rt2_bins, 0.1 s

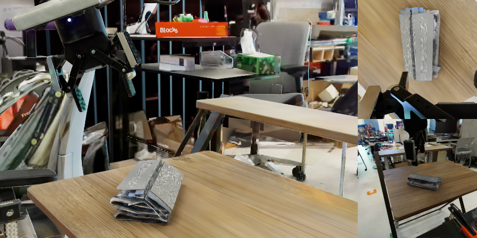R 521 199 168, 23 -21 -95, -69 65 -32, 88. Camera 213 -483 296, 54 82 -20, 83 -55 0

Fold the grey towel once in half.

0 128 128 128 128 128 128 1
